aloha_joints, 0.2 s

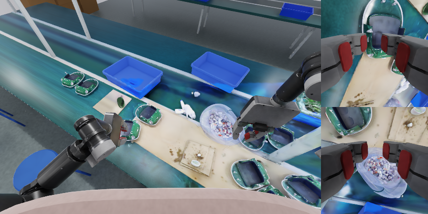R joints -48 63 -136 113 54 -117 73, 369 -399 191, 0 1 -100, 26 97 0, 39. L joints -96 -106 147 -100 21 101 -135, 447 199 73, 37 -4 -93, 92 -13 38, 39. Torso joints 130. Base. Camera 77 1 808, 61 -2 -79, -1 -100 1
[-1.677, -1.850, 2.558, -1.740, 0.373, 1.766, -2.353, 0.37, -0.833, 1.098, -2.373, 1.969, 0.948, -2.051, 1.282, 0.37, 0.130, 0.000, 0.000, 0.000]

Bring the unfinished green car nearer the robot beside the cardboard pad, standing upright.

[-1.676, -1.850, 2.557, -1.733, 0.373, 1.759, -2.353, 0.37, -0.833, 1.098, -2.373, 1.969, 0.948, -2.051, 1.282, 0.37, 0.130, 0.000, 0.000, 0.000]
